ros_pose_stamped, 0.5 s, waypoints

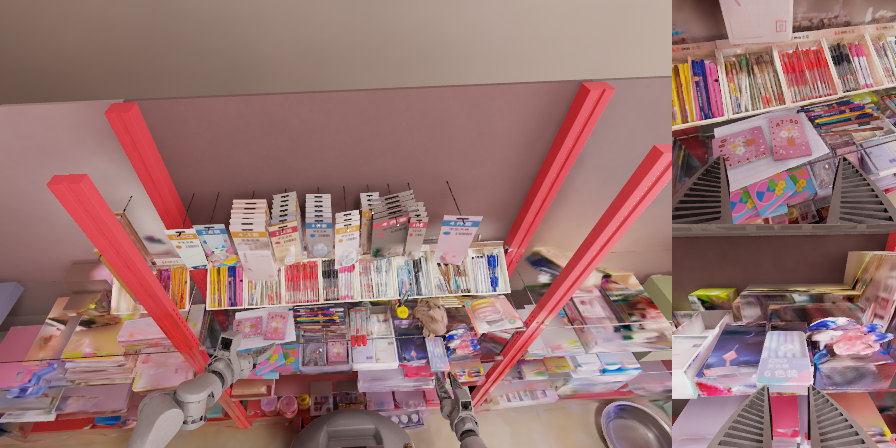R 429 -341 84, 90 -1 -43, 0 -100 0, 39. L 460 301 377, 72 -20 -67, -27 -96 0, 118. Camera -50 49 1421, 69 -2 -72, -5 -100 -2
right_pose: {position: {x: 0.4288, y: -0.3414, z: 0.0843}, orientation: {x: 0.846, y: -0.001, z: 0.533, w: 0.002}}
right_gripper: {position: 0.0394}
left_pose: {position: {x: 0.4603, y: 0.3012, z: 0.3771}, orientation: {x: 0.905, y: -0.124, z: 0.403, w: 0.053}}
left_gripper: {position: 0.1175}

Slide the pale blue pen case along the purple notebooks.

right_pose: {position: {x: 0.4701, y: -0.3406, z: 0.0821}, orientation: {x: 0.844, y: -0.005, z: 0.536, w: 0.000}}
right_gripper: {position: 0.0403}
left_pose: {position: {x: 0.4603, y: 0.3012, z: 0.3773}, orientation: {x: 0.905, y: -0.123, z: 0.403, w: 0.053}}
left_gripper: {position: 0.1186}
